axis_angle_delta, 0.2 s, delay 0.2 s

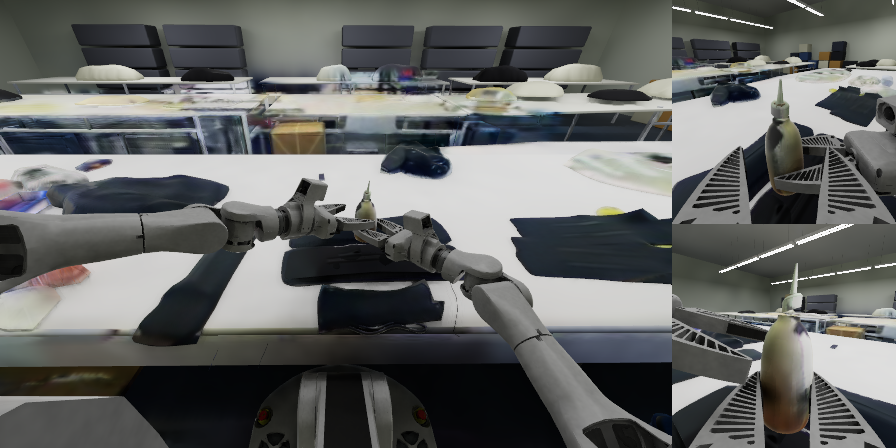R 432 -66 142, 77 63 -12, 64 -77 1, 63. L 407 -36 191, 62 -72 -31, -76 -65 -1, 104. Base. Camera -234 25 576, 84 -1 -54, -1 -100 0

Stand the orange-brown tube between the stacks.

right rotation: -0.17 0.93 -0.33 0.1; gripper: 5.2
left position: 2.3 -2.8 -0.5; rotation: -0.43 0.16 0.89 0.1; gripper: 10.6
base: 0.0 0.0 0.0
